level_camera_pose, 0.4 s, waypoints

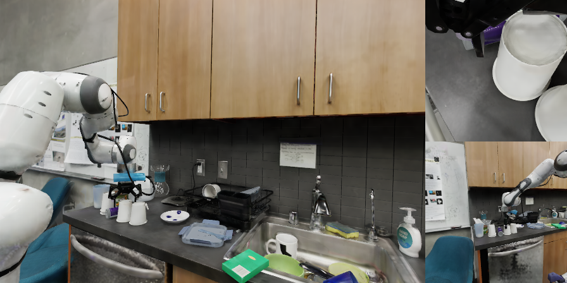R -420 335 1002, -2 100 0, 90 2 44, 88. Camera 400, 0 1 100, 100 -2 0
R395584501498600500590502544088

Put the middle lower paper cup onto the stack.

R395585501500600500589500545061
